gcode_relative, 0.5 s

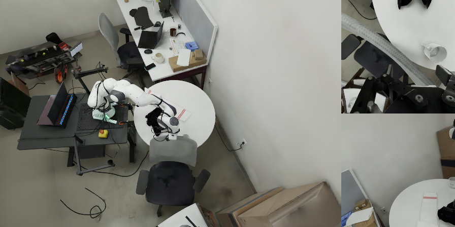R 628 -348 308, -3 1 -100, 80 60 -1, 88. Camera 574 -957 1971, 3 45 -89, 100 -6 0

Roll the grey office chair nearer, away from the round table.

G91 G1 X0.2 Y-0.5 Z0.1 A0.1 B0.1 C0.1 S24.5
